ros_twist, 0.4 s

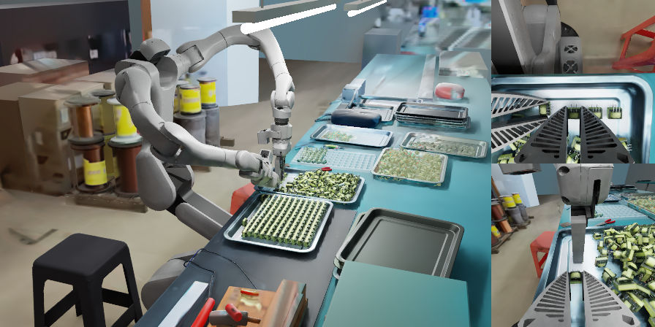R 416 151 16, 1 84 -54, 100 -1 -1, 23. L 423 214 18, 0 0 -100, 2 100 0, 22. Camera 945 -1674 800, -31 88 -34, 94 34 0

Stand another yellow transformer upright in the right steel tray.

right_twist: {linear: {x: -0.001, y: -0.017, z: 0.051}, angular: {x: -0.01, y: 0.00, z: 0.00}}
right_gripper: {position: 0.015}
left_twist: {linear: {x: 0.000, y: 0.000, z: 0.000}, angular: {x: 0.00, y: 0.00, z: 0.00}}
left_gripper: {position: 0.017}
